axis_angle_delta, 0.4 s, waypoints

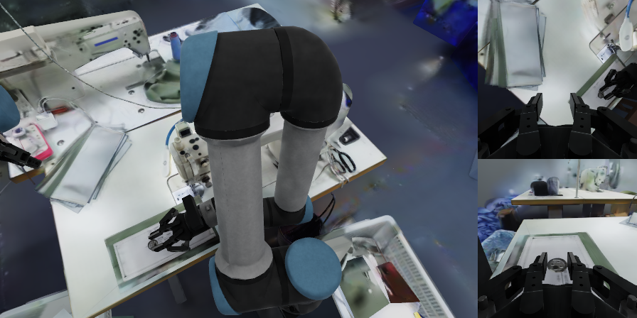R 276 88 24, 8 96 -26, 100 -8 0, 28. L 482 255 290, 2 -30 -95, -69 -70 20, 38. Camera -28 -13 810, 47 -25 -85, -47 -88 0

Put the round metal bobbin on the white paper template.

right gripper: 3.9
left position: 0.0 0.0 0.0; rotation: -0.08 -0.87 -0.48 0.1; gripper: 3.8
